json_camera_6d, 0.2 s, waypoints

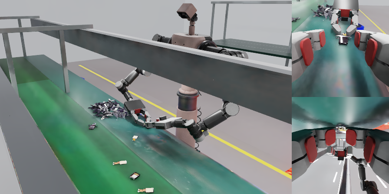R -3 199 1894, 43 59 -68, 90 -17 41, 16. L 43 179 1777, -49 7 87, 86 -16 49, 76. Base. Camera 855, 0 -94 -34
{"right": {"position": [-0.003, 0.199, 1.894], "rotation": [-0.130, 0.788, 0.602, 0.896, -0.168, 0.412], "gripper": 0.016}, "left": {"position": [0.043, 0.179, 1.777], "rotation": [-0.174, -0.985, -0.014, 0.856, -0.159, 0.491], "gripper": 0.076}, "base": [0.000, 0.000, 0.000]}

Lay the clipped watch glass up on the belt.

{"right": {"position": [-0.003, 0.200, 1.893], "rotation": [-0.129, 0.789, 0.600, 0.895, -0.167, 0.413], "gripper": 0.015}, "left": {"position": [0.043, 0.179, 1.777], "rotation": [-0.175, -0.984, -0.014, 0.856, -0.160, 0.491], "gripper": 0.075}, "base": [0.000, 0.000, 0.000]}
